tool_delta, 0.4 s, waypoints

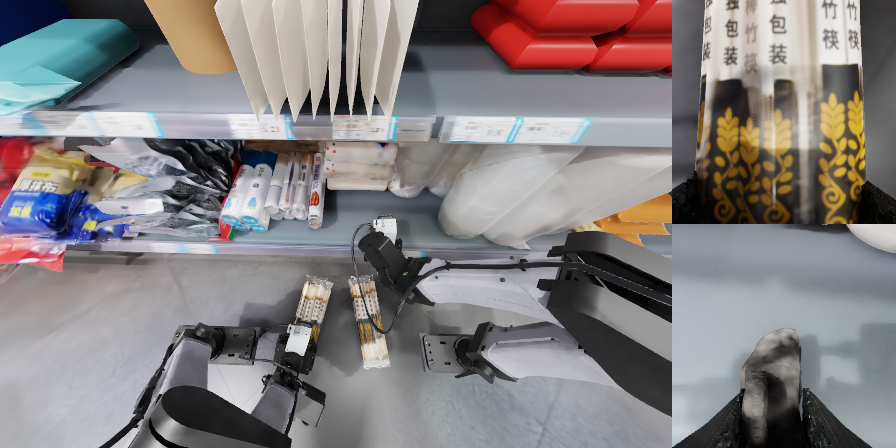R 127 532 262, 2 57 82, 100 -6 2, 28. L -112 694 -16, 7 84 54, 97 7 -23, 68. Camera 740, 0 87 50, 100 0 0

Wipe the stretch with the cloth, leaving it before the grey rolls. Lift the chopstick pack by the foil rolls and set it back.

R487414499522491491472 L501512507495504496459
